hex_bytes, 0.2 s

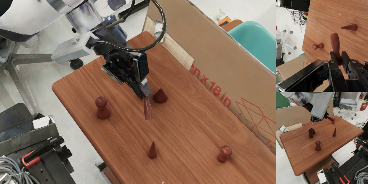R 10 596 379, 53 70 -49, -60 71 37, 17. Camera 769, 0 85 53, 100 0 0

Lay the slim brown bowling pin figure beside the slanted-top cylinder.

7468C46FC87C8CC3EFFFF
